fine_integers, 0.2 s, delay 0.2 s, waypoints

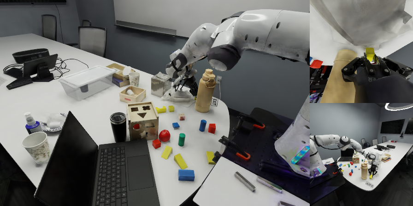R 531 -362 33, -52 -22 -83, 37 -93 2, 30. Camera 120 598 609, 54 -65 -54, -76 -65 2
53125,-36183,3330,28374,5362,-8678,2977

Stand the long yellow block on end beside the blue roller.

54648,-34886,10330,28494,5524,-8882,2
